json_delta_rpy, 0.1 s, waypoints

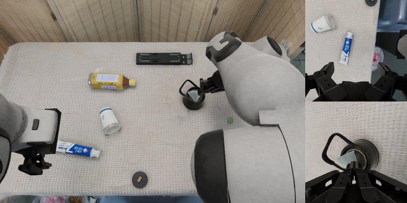R 554 -259 87, 2 44 -90, -7 -89 -44, 1. L 318 239 303, -3 0 -100, -100 2 3, 85. Camera 197 -29 856, 39 -3 -92, -7 -100 0

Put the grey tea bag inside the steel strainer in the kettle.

{"right": {"position": {"x": 1.8, "y": -4.0, "z": -11.1}, "rotation": {"roll": -1.4, "pitch": -0.8, "yaw": -0.3}, "grip": 0.00}}
